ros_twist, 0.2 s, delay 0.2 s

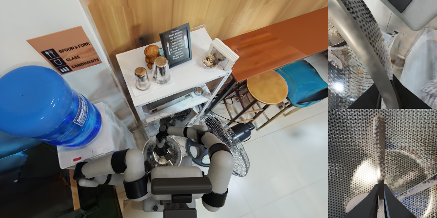R 166 34 -561, -40 -25 -88, -54 84 0, 7. L 97 154 -544, 35 -20 -91, -54 75 -38, 11. Camera 36 56 680, 36 -2 -93, -3 -100 1

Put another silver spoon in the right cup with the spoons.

right_twist: {linear: {x: -0.004, y: 0.009, z: 0.038}, angular: {x: -0.02, y: -0.01, z: 0.00}}
right_gripper: {position: 0.000}
left_twist: {linear: {x: 0.000, y: 0.000, z: 0.000}, angular: {x: 0.00, y: 0.00, z: 0.00}}
left_gripper: {position: 0.000}
